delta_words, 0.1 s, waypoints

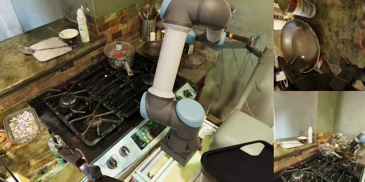R 242 749 1212, -39 86 32, 67 50 -55, 85. Camera 1052, 0 69 72, 100 0 0

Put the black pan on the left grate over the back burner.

R left 3 down 5 away 1 tipaway 0 close 40
